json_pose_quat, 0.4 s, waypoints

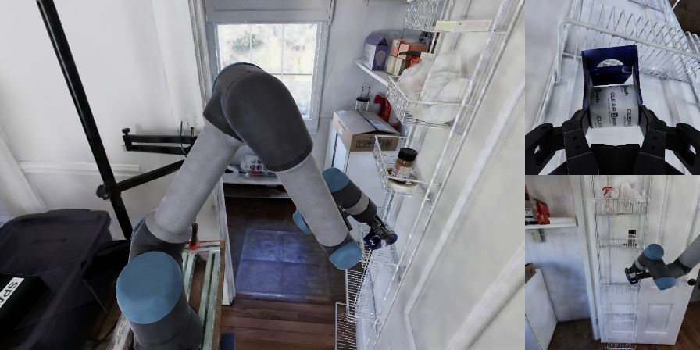R 619 275 65, 71 3 -70, -5 100 0, 53. Camera 209 -319 650, 3 85 -53, 100 -3 0
{"arm": {"position": [0.619, 0.275, 0.065], "rotation": [0.386, -0.022, 0.922, 0.008], "gripper": 0.053}}

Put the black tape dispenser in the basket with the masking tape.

{"arm": {"position": [0.532, 0.367, 0.195], "rotation": [0.469, 0.012, 0.883, -0.007], "gripper": 0.013}}
